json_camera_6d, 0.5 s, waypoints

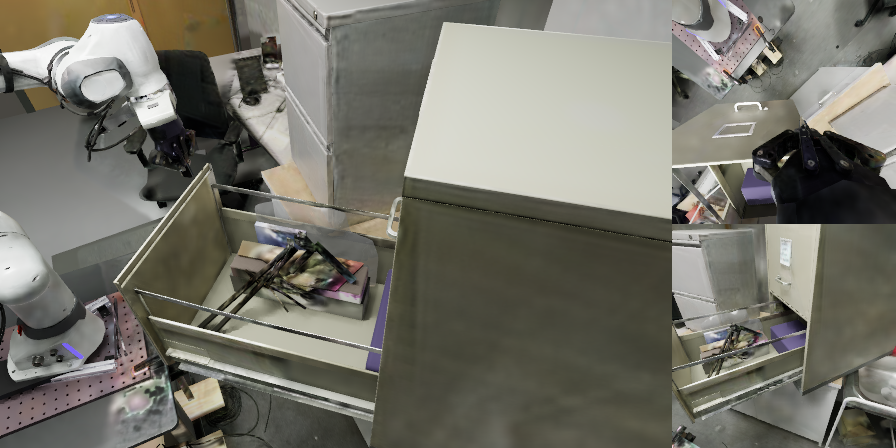R -340 -116 986, 14 70 70, 34 -70 63, 0. Camera 1022, -1 -70 -71
{"arm": {"position": [-0.340, -0.116, 0.986], "rotation": [-0.930, -0.151, 0.335, 0.340, -0.700, 0.628], "gripper": 0.000}}

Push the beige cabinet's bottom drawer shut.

{"arm": {"position": [-0.318, -0.084, 0.963], "rotation": [-0.931, -0.150, 0.332, 0.341, -0.681, 0.648], "gripper": 0.000}}
